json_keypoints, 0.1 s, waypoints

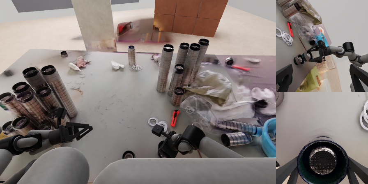R 328 -71 104, 18 24 -95, 80 -60 0, 67. L 347 267 266, 33 -94 -3, -41 -17 89, 88. Base. Camera 64 62 771, 69 0 -72, 0 -100 0
{"right": {"points": [306.3, -99.4, 218.1, 293.4, -44.4, 103.6, 362.9, -96.9, 103.7]}, "left": {"points": [307.2, 380.3, 270.0, 324.8, 257.8, 314.4, 369.4, 276.6, 218.3]}, "base": [0.0, 0.0, 0.000]}

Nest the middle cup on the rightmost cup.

{"right": {"points": [300.6, -111.8, 218.8, 292.4, -60.5, 104.0, 354.0, -106.2, 104.8]}, "left": {"points": [306.8, 380.5, 270.0, 324.2, 257.7, 314.0, 368.7, 277.0, 217.3]}}
